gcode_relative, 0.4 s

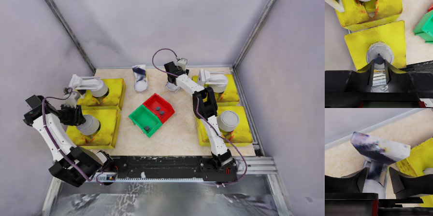R 584 -130 72, 73 -41 -54, -46 -89 5, 70. L 203 426 199, 57 -12 -82, -20 -98 0, 29. Camera -111 -23 857, 49 3 -87, 0 -100 -3

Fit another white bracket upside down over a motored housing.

T1 G91 G1 X-0.6 Y0.5 Z-0.4 A-0.2 B-0.1 C0.0 S69.4
T2 G91 G1 X0.0 Y-0.4 Z-5.3 A-1.4 B1.4 C-0.4 S0.0
